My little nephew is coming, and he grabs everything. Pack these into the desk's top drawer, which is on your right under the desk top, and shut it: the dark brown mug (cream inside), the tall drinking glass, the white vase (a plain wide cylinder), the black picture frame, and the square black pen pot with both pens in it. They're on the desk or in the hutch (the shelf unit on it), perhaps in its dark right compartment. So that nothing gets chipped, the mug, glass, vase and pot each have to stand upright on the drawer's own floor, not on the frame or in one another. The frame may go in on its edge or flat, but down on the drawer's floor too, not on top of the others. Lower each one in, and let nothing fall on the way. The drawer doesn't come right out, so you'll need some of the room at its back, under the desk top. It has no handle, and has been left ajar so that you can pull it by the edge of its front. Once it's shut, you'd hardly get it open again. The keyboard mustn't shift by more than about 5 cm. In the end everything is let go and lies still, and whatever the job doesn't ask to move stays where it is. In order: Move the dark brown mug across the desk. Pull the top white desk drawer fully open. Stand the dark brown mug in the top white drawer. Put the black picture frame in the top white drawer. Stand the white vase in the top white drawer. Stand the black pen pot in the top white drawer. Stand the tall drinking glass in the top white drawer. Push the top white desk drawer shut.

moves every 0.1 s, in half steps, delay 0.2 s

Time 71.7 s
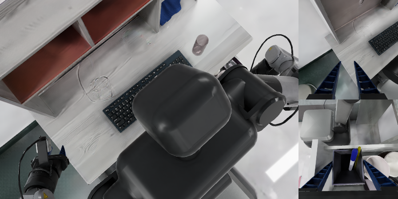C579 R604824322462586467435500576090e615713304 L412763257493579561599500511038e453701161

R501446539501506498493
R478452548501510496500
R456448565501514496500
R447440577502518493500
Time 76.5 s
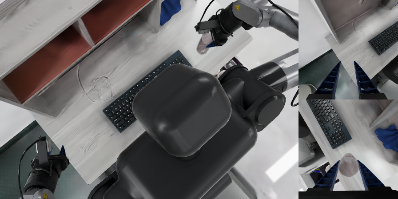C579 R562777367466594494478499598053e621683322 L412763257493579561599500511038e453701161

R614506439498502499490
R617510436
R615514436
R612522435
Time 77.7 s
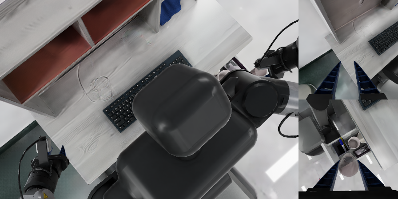C579 R617788336466594493479499598053e628685287 L412763257493579561599500511038e453701161

R505504495
hold
hold
R499526498498502501490
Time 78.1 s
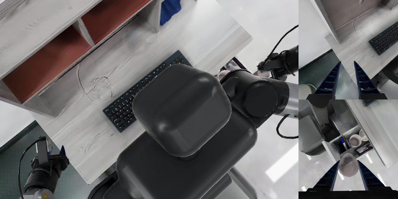C579 R620790334466594494480499598053e628687286 L412763257493579561599500511038e453701161

R499550498
R498570501
R498582501
R496584501
R496582501
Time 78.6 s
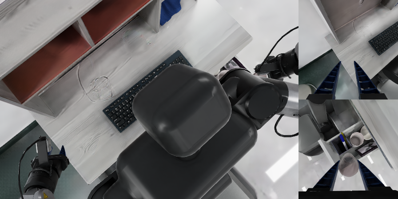C579 R620800334466594493480500598053e626694288 L412763257493579561599500511038e453701161

R497572503
R496566501
R497550503
R496538501
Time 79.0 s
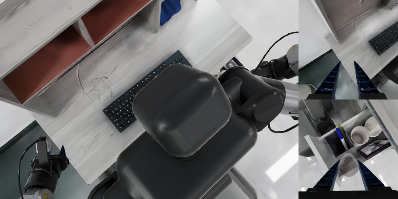C579 R620816334466594493480500598053e621705294 L412763257493579561599500511038e453701161

R498526501
R499520498
R502510499499500498514
R500504500499500498512
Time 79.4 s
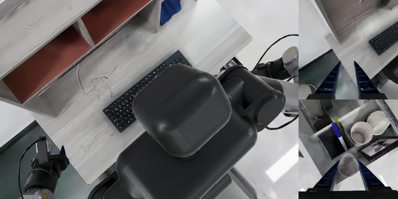C579 R620823334466594493480500598053e618711297 L412763257493579561599500511038e453701161

R500502500500500500509
hold
hold
hold
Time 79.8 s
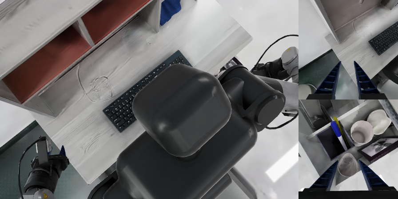C579 R620823334466594493481500598064e617712298 L412763257493579561599500511038e453701161

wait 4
R508478500
R515454502
R529440500501502498460
R532436495501506498460
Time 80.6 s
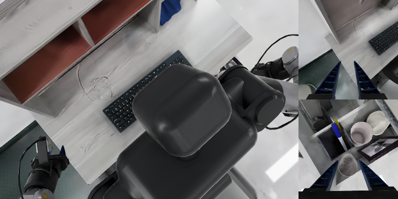C579 R620821334465594493481500598064e618710297 L412763257493579561599500511038e453701161

R532454474497520497474
R532472458496532495493
R531482441496544495500
R534484430496550495500
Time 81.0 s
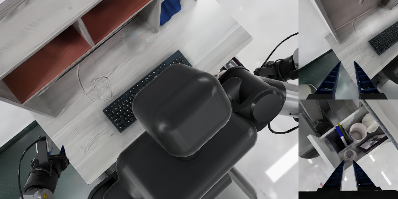C579 R625811332466594497492501600025e623702289 L412763257493579561599500511038e453701161

R533490426496552495500
R531496425498556492500
R522508431498556492500
R517518435498554492500
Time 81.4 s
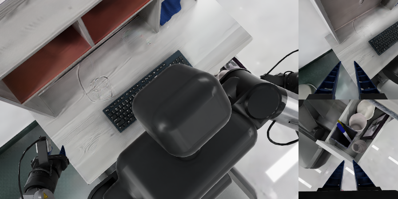C579 R631809319470595506529503596025e623697275 L412763257493579561599500511038e453701161

R502534449498548494500
R492542459498544494500e469522457
R483550476501534496500e471534473
R477554494501526498500
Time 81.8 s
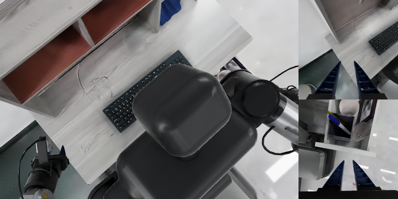C579 R634814307480597515564501577025e619697263 L412763257493579561599500511038e453701161

R481556505500514500500
R480556512
R485544515
R487534512
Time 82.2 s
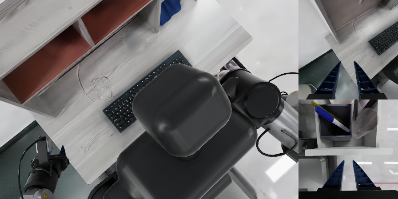C579 R630824306484597518575500566025e615704261 L412763257493579561599500511038e453701161

R495518505
R497506503
R502502499
hold
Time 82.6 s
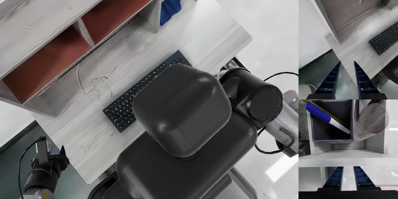C579 R628830308483597518575500566025e614709264 L412763257493579561599500511038e453701161

R496500507
R489500513
R487500518502500499500
R487498520
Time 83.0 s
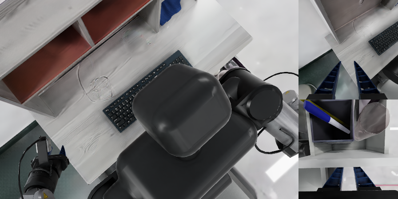C579 R627830309484597518576501566025e614709265 L412763257493579561599500511038e453701161

R480498526505500503500
R476498532507498504500
R462498548510502507500
R452498559513502511500
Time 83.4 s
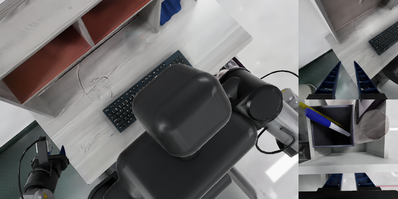C579 R625830311483597519576500565025e613709265 L412763257493579561599500511038e453701161

R446498567516504514500
R444498568516504514500
R446498565518504513500
R445498563518504513500
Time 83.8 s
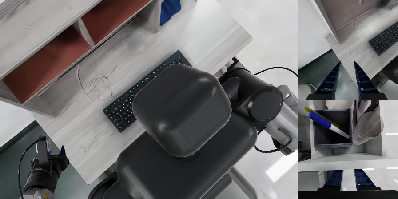C579 R615830323476593529577500564025e611713266 L412763257493579561599500511038e453701161

R446498565519506515500
R446500565521506517500
R446500565524508518500
R447500563524508520500
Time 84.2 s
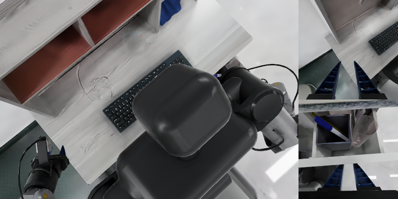C579 R606830333469586540579499562025e607718267 L412763257493579561599500511038e453701161

R447500563524508520500
R447500563524510520500
R449500560521508517500
R450500560516506514500
